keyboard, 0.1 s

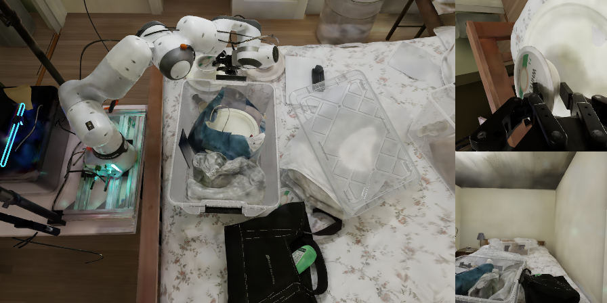R -58 1093 1020, -74 57 34, 50 82 -28, 34. Camera 1196, 0 89 45, 100 0 0

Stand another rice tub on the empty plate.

> f6 x34
